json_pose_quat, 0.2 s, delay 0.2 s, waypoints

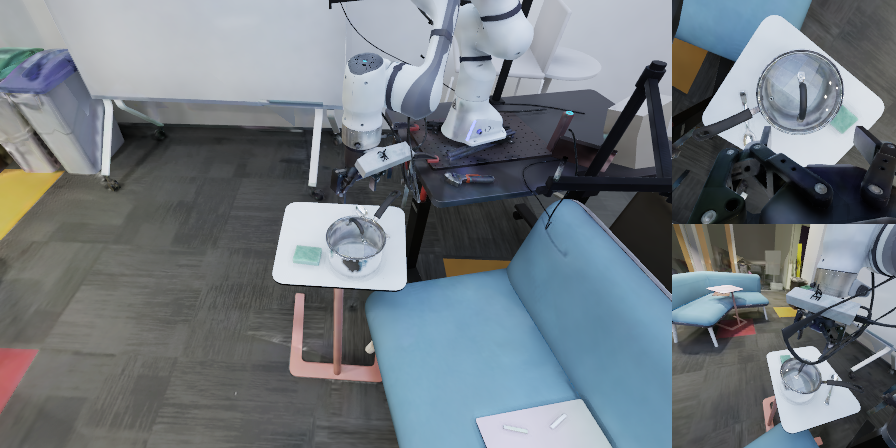R 471 345 254, 0 0 -100, 94 35 0, 86. Camera 662 1035 873, -13 -69 -71, -98 19 0
{"arm": {"position": [0.471, 0.345, 0.254], "rotation": [0.000, -0.569, -0.822, 0.001], "gripper": 0.086}}

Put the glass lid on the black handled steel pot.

{"done": true}
